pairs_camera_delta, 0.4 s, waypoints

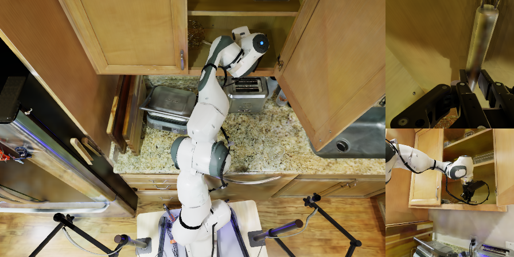R 182 -372 1217, -19 -19 96, -47 88 8, 18. Camera 1438, 0 -47 -88

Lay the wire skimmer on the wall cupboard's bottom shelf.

position x=-4 y=-12 z=+6 rotation rx=+0.1 ry=+1.1 rz=-1.9 grip=-13
